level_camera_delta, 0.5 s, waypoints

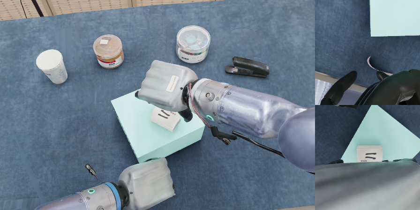R 9 466 259, 0 100 0, -86 0 51, 89, tips -16 73 139, -23 147 146, -31 82 98, -43 82 79, -60 84 69. L -32 585 111, 0 100 0, 91 0 42, 30, tips 0 87 124, 15 113 152, 20 80 97, 33 81 78, 48 86 68. Camera 633, -2 87 49, 100 2 0

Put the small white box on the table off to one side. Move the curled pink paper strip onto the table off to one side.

R501547504500503499499t500500500 L499535503500500500498t500500500
